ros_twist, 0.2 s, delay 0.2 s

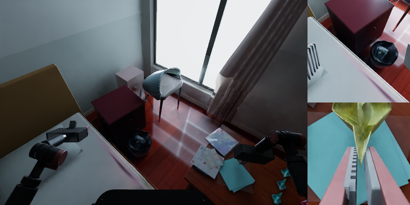R 422 -483 78, 6 -1 -100, -23 -97 -1, 6. L 549 391 215, 75 -1 -66, 1 -100 2, 70. Base. Camera 106 0 881, 69 0 -72, 0 -100 0

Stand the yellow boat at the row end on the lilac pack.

right_twist: {linear: {x: 0.199, y: 0.114, z: -0.018}, angular: {x: 0.01, y: 0.02, z: 0.37}}
right_gripper: {position: 0.005}
left_twist: {linear: {x: 0.000, y: 0.000, z: 0.000}, angular: {x: 0.00, y: 0.00, z: 0.00}}
left_gripper: {position: 0.070}
cmd_vel: {linear: {x: 0.000, y: 0.000}, angular: {z: 0.00}}
